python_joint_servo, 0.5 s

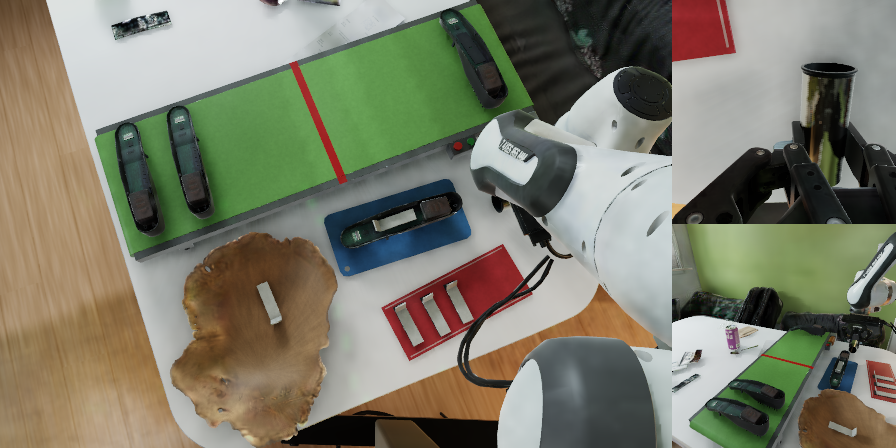R joints -1 33 -12 -118 14 151 45, 570 -137 38, -1 -1 -100, 93 36 -1, 33. Camera 298 178 854, 24 0 -97, 5 -100 1
arm.servo_j([-0.012, 0.577, -0.203, -2.052, 0.249, 2.635, 0.788])
arm.gripper.move(0.033)

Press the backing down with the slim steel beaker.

arm.servo_j([-0.031, 0.631, -0.186, -2.013, 0.262, 2.654, 0.784])
arm.gripper.move(0.000)
